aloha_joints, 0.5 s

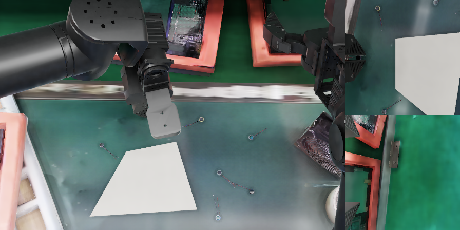R joints -15 -9 -2 -126 -11 79 4, 592 -231 158, 82 12 -56, 14 -99 0, 108. L joints -89 22 -109 -79 -7 -17 -71, 439 45 33, 0 0 -100, -22 98 0, 8. Camera 159 -3 869, 31 0 -95, 1 -100 0
[-1.545, 0.384, -1.899, -1.385, -0.127, -0.289, -1.233, 0.07, -0.265, -0.160, -0.034, -2.193, -0.190, 1.374, 0.068, 1.00]

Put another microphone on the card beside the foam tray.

[-1.553, 0.483, -1.867, -1.536, -0.084, -0.121, -1.233, 0.03, -0.265, -0.160, -0.034, -2.193, -0.190, 1.374, 0.068, 1.00]
